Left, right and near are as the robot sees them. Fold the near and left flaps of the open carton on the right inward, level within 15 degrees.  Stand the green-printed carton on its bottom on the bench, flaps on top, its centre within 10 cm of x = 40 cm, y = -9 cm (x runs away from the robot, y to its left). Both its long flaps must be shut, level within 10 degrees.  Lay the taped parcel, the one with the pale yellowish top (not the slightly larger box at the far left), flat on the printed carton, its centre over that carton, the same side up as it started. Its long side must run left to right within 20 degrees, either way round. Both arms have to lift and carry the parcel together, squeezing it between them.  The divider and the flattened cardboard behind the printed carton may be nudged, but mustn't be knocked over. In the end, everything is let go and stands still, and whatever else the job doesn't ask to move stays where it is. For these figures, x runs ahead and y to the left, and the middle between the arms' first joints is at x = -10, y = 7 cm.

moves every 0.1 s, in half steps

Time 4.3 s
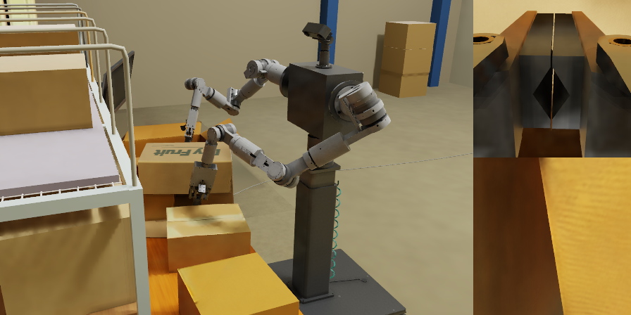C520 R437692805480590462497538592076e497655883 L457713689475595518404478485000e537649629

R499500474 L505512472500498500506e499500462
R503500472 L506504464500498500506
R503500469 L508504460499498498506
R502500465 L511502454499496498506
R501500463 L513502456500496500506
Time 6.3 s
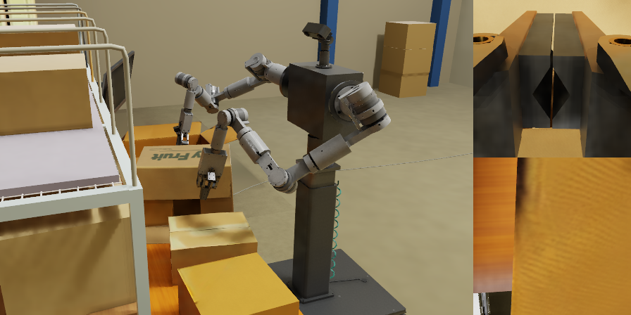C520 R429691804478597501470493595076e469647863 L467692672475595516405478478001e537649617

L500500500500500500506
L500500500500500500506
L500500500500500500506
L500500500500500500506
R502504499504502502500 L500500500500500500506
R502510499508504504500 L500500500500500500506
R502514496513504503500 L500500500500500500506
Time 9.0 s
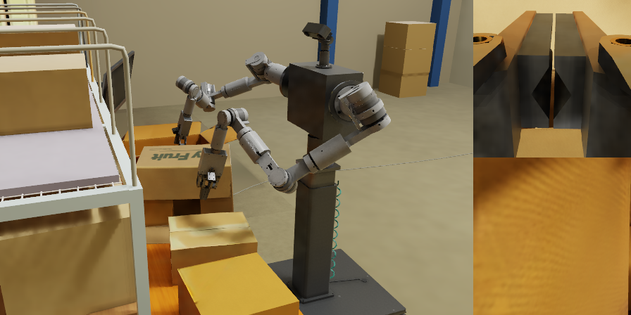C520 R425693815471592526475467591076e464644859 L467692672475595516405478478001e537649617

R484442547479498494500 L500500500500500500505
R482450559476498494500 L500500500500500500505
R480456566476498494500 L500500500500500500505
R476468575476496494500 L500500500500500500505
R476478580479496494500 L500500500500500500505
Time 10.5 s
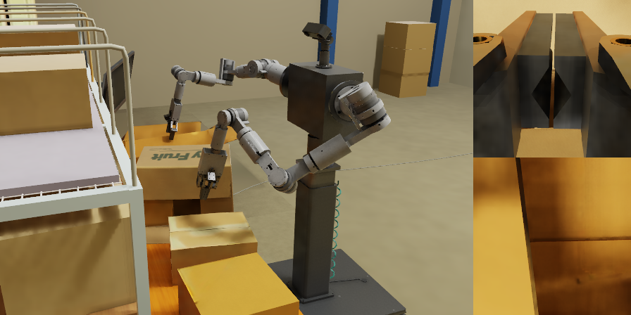C520 R408692864474596508470484594076e489619903 L467692672475595516405478478001e537649617

R495548519506500501500 L500500500500500500505
R496544514507500502500 L500500500500500500505
R498534507 L500500500500500500505
R500524503 L500500500500500500505
R500516500503500500500 L500500500500500500505
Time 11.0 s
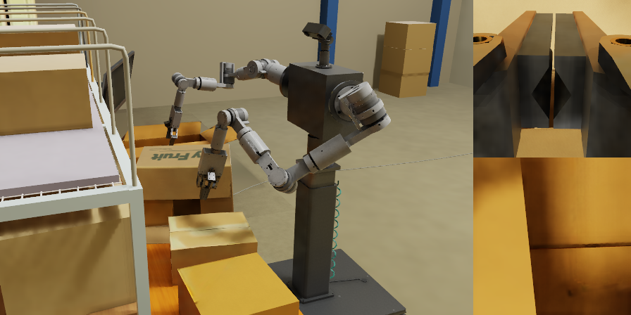C520 R407701867473596512470480593076e490623903 L467692672475595516405478478001e537649617

R500512500 L500500500500500500505
R500506500 L500500500500500500505
L500500500500500500505
L500500500500500500505
L500500500500500500505
R500482497494502499500 L500500500500500500505
R502462493492502499500 L500500500500500500505
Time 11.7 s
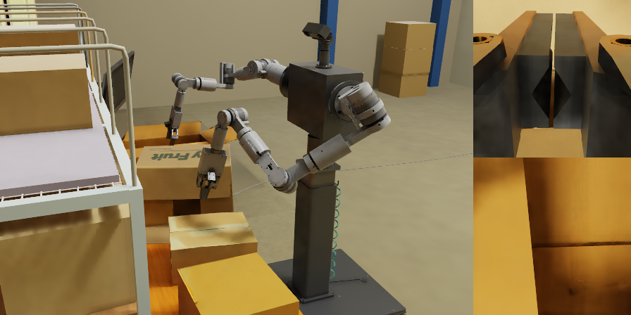C520 R408700867474596511470481594077e490623903 L467692672475595516405478478001e537649617

R511432478485504497500 L500500500500500500505
R516406463476506494500 L500500500500500500505
R529418434472508492500 L500500500500500500505
R542442410470508492500 L500500500500500500505
R551458395467506491500 L500500500500500500505
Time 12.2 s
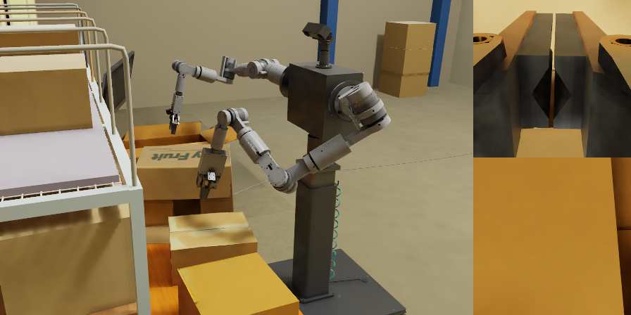C520 R415681851479597489476505597077e490617904 L467692672475595516405478478001e537649617

R553466391467508491500 L500500500500500500505
R553472388467508491500 L500500500500500500505
R551470390467506491500 L500500500500500500505
R551470390467506491500 L500500500500500500505
R550470388467508491500 L500500500500500500505
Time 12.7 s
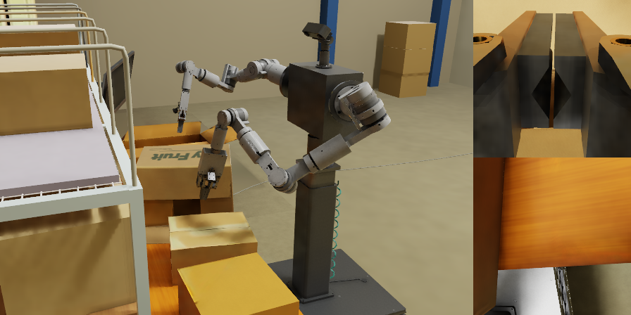C520 R428673822486591462486536592077e491628900 L467692672475595516405478478001e537649617

R553470388467508491500 L500500500500500500505
R553468388467506491500 L500500500500500500505
R551468390467506491500 L500500500500500500505
R550468388468508493500 L500500500500500500505
R539476416475506495500 L500500500500500500505
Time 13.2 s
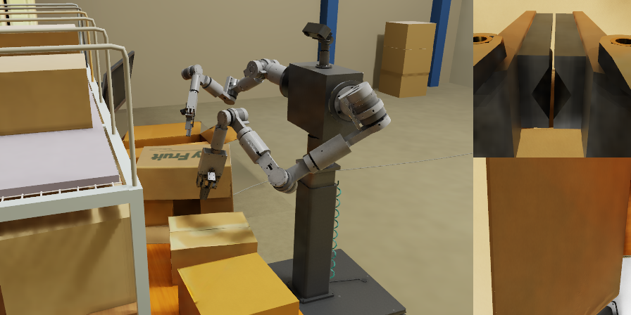C520 R442665794488578438495562578077e493642892 L467692672475595516405478478001e537649617

R528482440482504497500 L500500500500500500505
R513492471490502498500 L500500500500500500505
R504498492 L500500500500500500505
L498500501500500500505
L500500500500500500505
L500500500500500500505
L500500500500500500505
R498514486 L500500500500500500505
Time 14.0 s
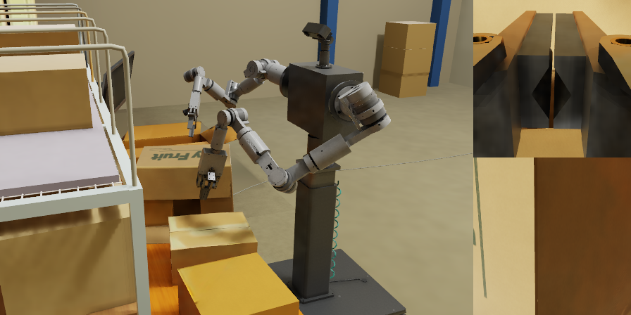C520 R444664788489574433497567574077e494647889 L467692672475595516405478478001e537649617

R495526473 L500500500500500500505
R493536464 L500500500500500500505
R491542458 L500500500500500500505
R494542458 L500500500500500500505
R494540461 L500500500500500500505
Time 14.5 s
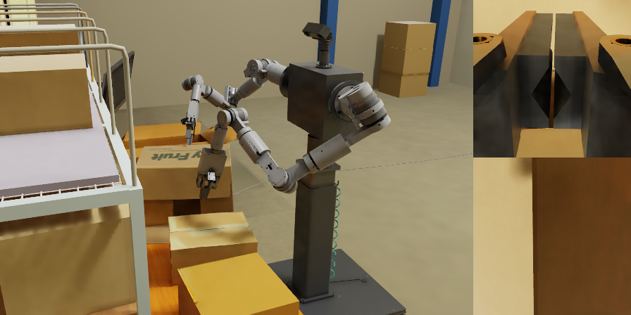C520 R442674779489574433497567574077e493653883 L467692672475595516405478478001e537649617

R494528471 L500500500500500500505
R496518480 L500500500500500500505
R497508490 L500500500500500500505
R500504497 L500500500500500500505
L500500500500500500505
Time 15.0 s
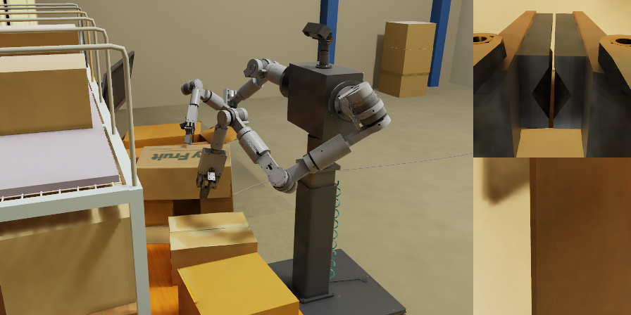C520 R442677775489574433497567574077e493655880 L467692672475595516405478478001e537649617

L500500500500500500505
L500500500500500500505
R500500500500500500495 L500500500500500500540
R501500502500500500495 L500500500500500500540
R501502502500500500494 L500500500500500500540
R501502502500500500494 L500500500500500500540
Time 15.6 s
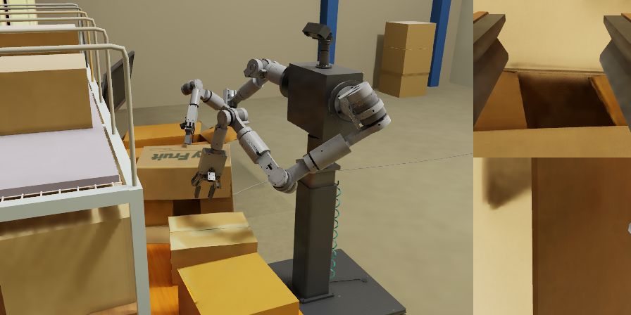C520 R442677775489573433497567574070e493656879 L467692672475595516405478478048e537649617

R501500502500500500495 L500500500500500500532
R500500500500500500494 L500500500500500500520e503506510
R500502500500500500494 L500500500500500500506e505508512
R500502500500500500495
R500500500500500500494
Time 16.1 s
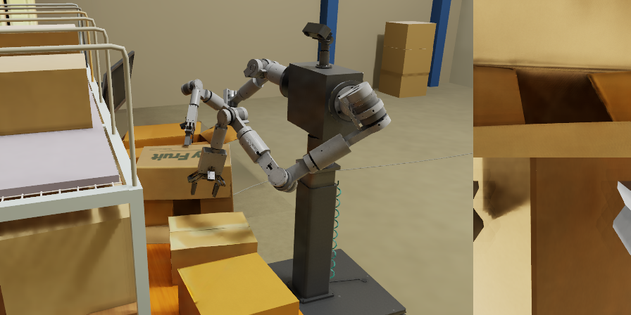C520 R442677775488573433497567574059e494656880 L467691672474595516405478478073e537649618

R500500500500500500494
R500502500500500500495
R499502498500500500494
R500500497500500500494
R502500499500500500495
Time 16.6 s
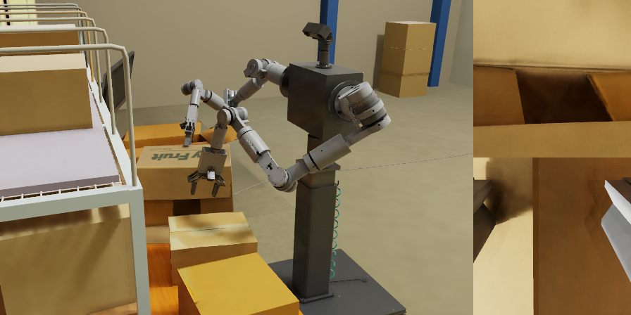C520 R442677775488573433497567574049e494656880 L467691672474595516405478478073e537649618

R499504508497500500494
R499506514494500499494
R501510523492500499495 L497500503501508507500
R500510528489500499494 L497498505500518516500
R499510537485502497494 L494498508499530527500
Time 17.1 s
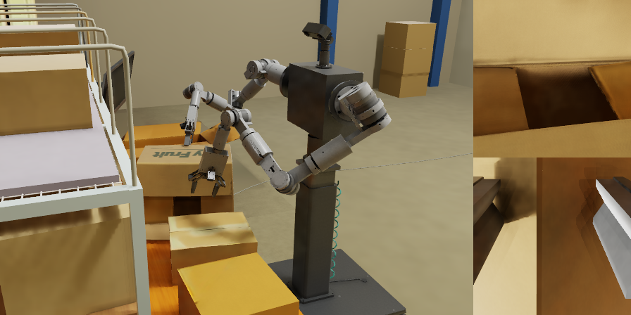C520 R441677779488567426495574567041e502657883 L466691674468593519405470488073e540652615

R500508544482502497495 L491498510498540535500
R500512550482502497494 L491500510498544538500
R499514552482502497495 L491498510499544540500
R499516552480500498495 L491498508499544540500
R499518552479500497494 L492500509498544538500
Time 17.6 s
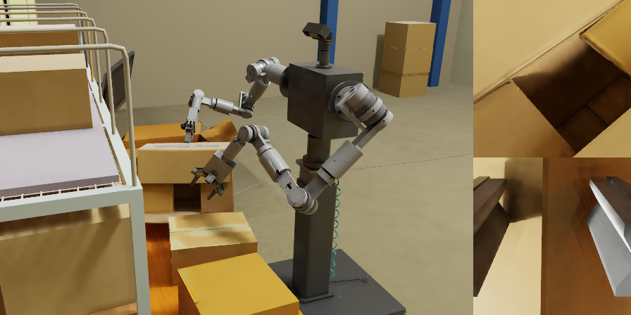C520 R440678792489551415495585552037e517660886 L463689677447577536426438525073e553660599

R499520552481502495495 L492500509498544538500
R498522551482502497495 L492498509499544537500
R500524547482502497494 L492498509499544537500e552508444
R499524543482500497495 L491498510499544537500e543500446
R499524537486500499495 L492498512501542538500
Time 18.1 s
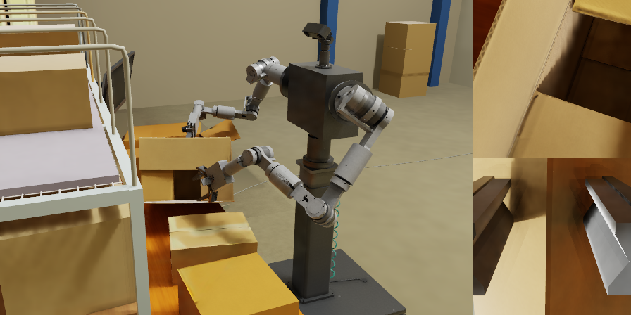C520 R440681804489536407497593537033e523662885 L461688681443559557466420549073e565663585

R499524530489500499494 L492496509501542538500
R499520521492500499495 L494498505501532526500
R501518517493500498495 L493498501501522517500
R502514509499500498507 L497496503501510510500
R501512502
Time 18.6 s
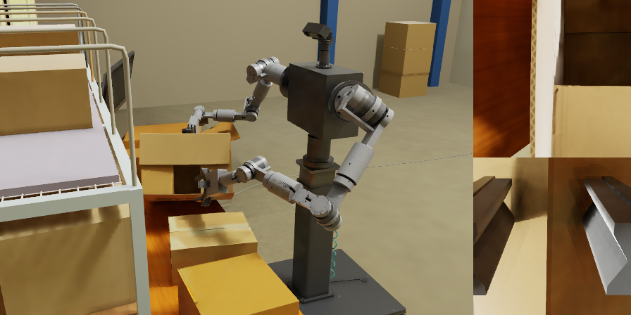C520 R439683809489529405497596529033e523663884 L460688682447547571498416554073e566656574

R502510499
R502510499
R501510502
R501510502
R502510499
R502510499
R501510502
R501510502
R502508499
R502508499
R502510499
R503510500 L491512510502500499494
R501510502 L481524521503500500494
R500510500 L476530530503500500489
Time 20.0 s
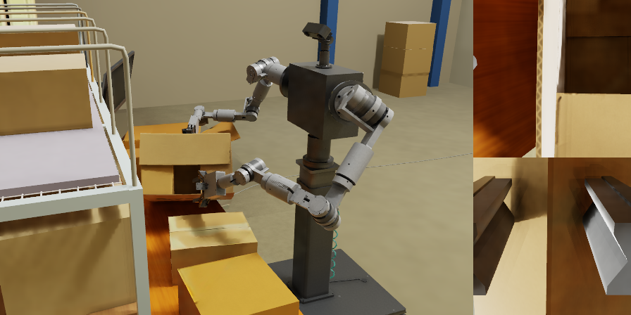C520 R439684809489529405498596529033e523663884 L457691684447546571497415553066e564657577

R502510499 L473534536503500500489
R503510500 L474534537503500500489
R501508502 L477534535504500499489
R500508500 L482524525504500499489
R502510499 L487514519503500500489
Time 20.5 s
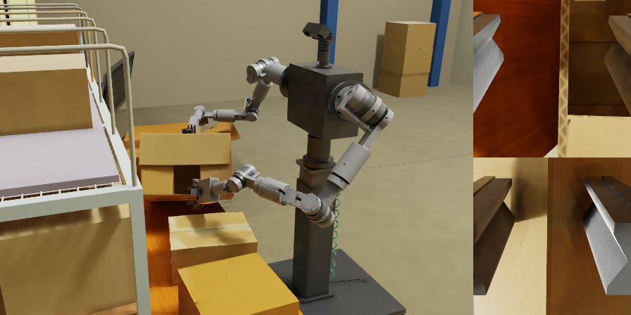C520 R439684809489529405498596529033e523663884 L451699692447544572497414551044e560659585

R503510500 L492506509501500502489
R501510502 L498502504500500500489
R500510500 L500500503500500500489
R503510500 L500500503500500500489
R503508500 L498502501500500500489
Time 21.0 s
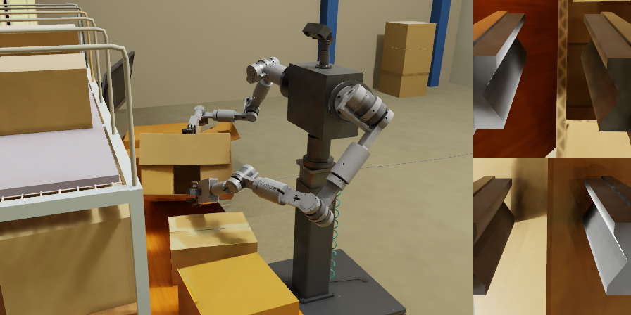C520 R439684809489529405498596529033e523663884 L451700693447544572497414550023e559659586

R502508499 L498502501500500500489
R502510499 L498500501500500500490
R501510502 L498500501500500500492
R501510502 L500500500500500500493
R502508499 L501500502500500500495
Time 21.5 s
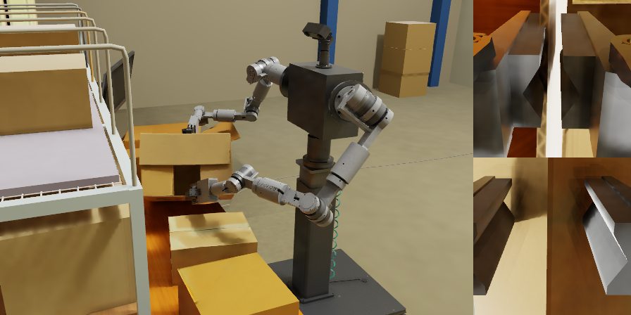C520 R439684809489529405498596529033e523663884 L450700693446543572498414550005e559659586

R502508499 L500500500500500500495
R502510499
R501510502
R501508502
R502508499 L500502500500500500504
R502510499
R501510502
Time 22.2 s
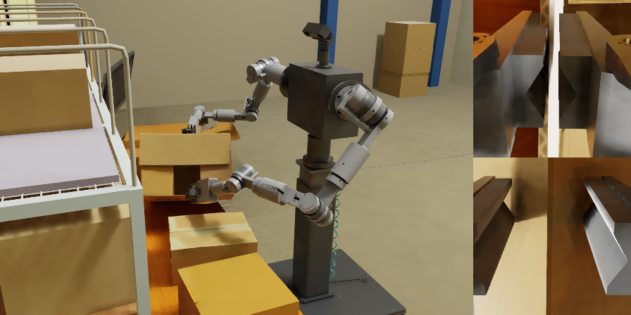C520 R439684809489529405498596529033e523663884 L450699693446543573498413550004e559659586

R501510502
R503510500
R503508503502500499540 L500500500500498500490
R502506506502500499540
R502506506500500500532 L502498496
R501498504500500500513 L503494495499500498498
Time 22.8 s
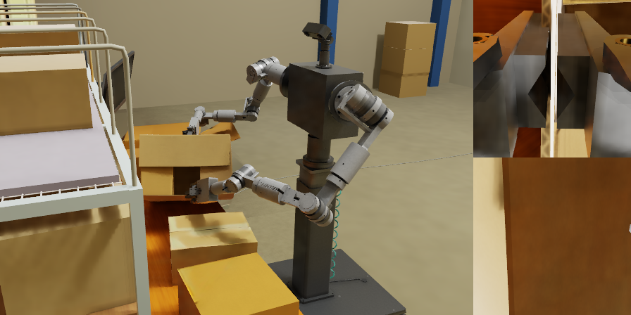C520 R440687810489531405499595531072e523663884 L450699694446544572499414551003e559659586

R502490512 L504490489493498498498
R503482519 L506484485492498499498
R503468531 L509472477489498499498
R506456542 L510466468486496499498
R512454555507500505500 L513460463482496500498
